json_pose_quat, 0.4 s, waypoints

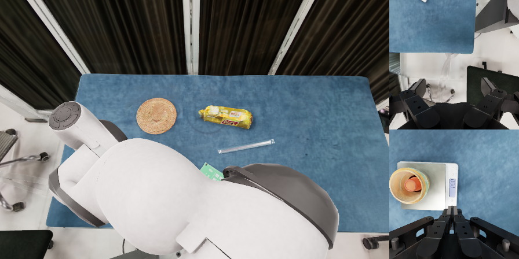R 386 232 86, -1 0 -100, -85 52 1, 1. L 273 466 306, 1 -1 -100, -100 -1 -1, 85. Camera 176 -30 851, 38 0 -92, 0 -100 0
{"right": {"position": [0.386, 0.232, 0.086], "rotation": [0.006, 0.490, -0.872, -0.004], "gripper": 0.001}, "left": {"position": [0.273, 0.466, 0.306], "rotation": [0.001, -0.710, 0.704, -0.009], "gripper": 0.085}}

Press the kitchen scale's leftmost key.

{"right": {"position": [0.395, 0.243, 0.054], "rotation": [0.003, 0.487, -0.874, -0.003], "gripper": 0.000}, "left": {"position": [0.273, 0.472, 0.310], "rotation": [-0.001, -0.707, 0.707, -0.005]}}
